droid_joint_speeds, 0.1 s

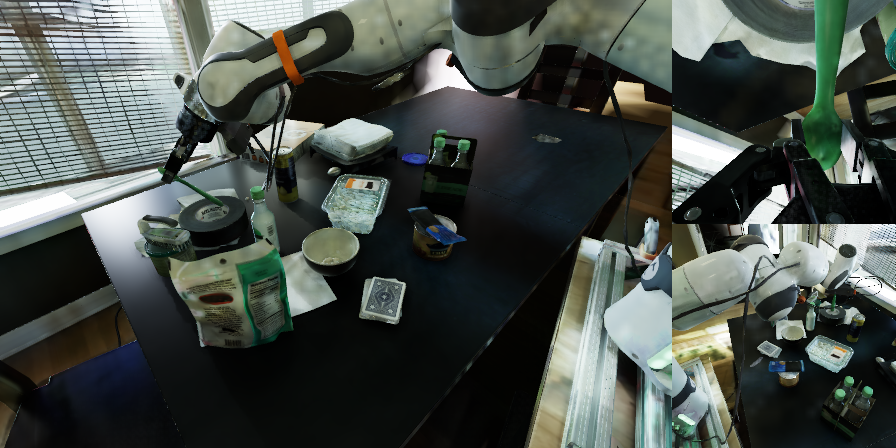R joints -13 71 42 -58 -20 151 -33, 881 219 158, 46 45 -76, -68 73 3, 32. Camera 192 502 480, 51 -63 -59, -79 -61 -4

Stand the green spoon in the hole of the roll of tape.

[0.03, 0.04, -0.01, 0.03, 0.01, 0.04, 0.03, 1.00]
